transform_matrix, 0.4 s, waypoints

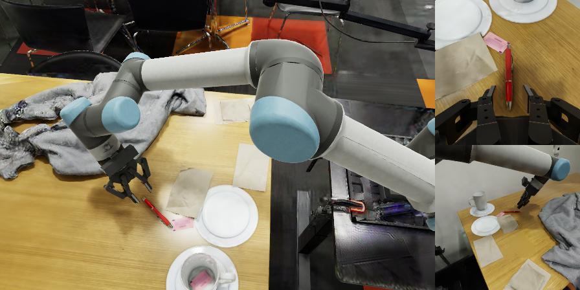R 739 117 65, -46 34 -82, 59 80 0, 36. Camera 482 434 878, 6 -52 -85, -99 -12 0
matrix: -0.659 0.594 -0.461 0.739 0.489 0.805 0.337 0.117 0.571 -0.004 -0.821 0.065; gripper: 0.036

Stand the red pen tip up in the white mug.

matrix: -0.657 0.594 -0.464 0.724 0.489 0.804 0.337 0.127 0.574 -0.005 -0.819 0.047
